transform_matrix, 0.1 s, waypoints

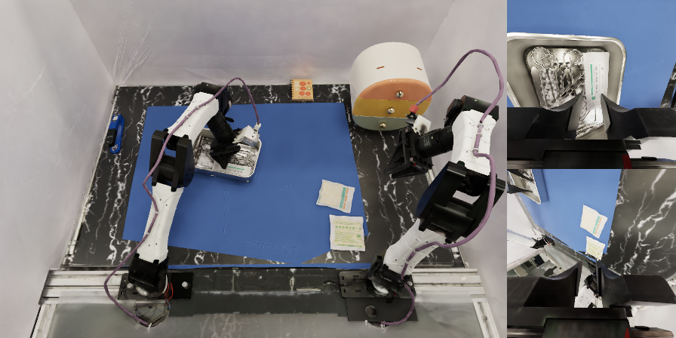R 264 -348 175, 16 57 -81, 0 -82 -58, 31. L 387 117 36, -37 -37 -85, -92 23 30, 36. Camera -174 15 944, 50 2 -86, 0 -100 -2
right matrix: 0.988 0.001 0.155 0.264 -0.089 -0.817 0.569 -0.348 0.127 -0.576 -0.807 0.175; gripper: 0.031
left matrix: -0.086 -0.925 -0.371 0.387 -0.898 0.234 -0.373 0.117 0.432 0.301 -0.850 0.036; gripper: 0.036

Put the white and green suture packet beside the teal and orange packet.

right matrix: 0.988 0.003 0.153 0.264 -0.084 -0.821 0.564 -0.347 0.128 -0.570 -0.811 0.174; gripper: 0.030
left matrix: -0.073 -0.920 -0.386 0.382 -0.899 0.228 -0.373 0.114 0.431 0.320 -0.844 0.032; gripper: 0.037
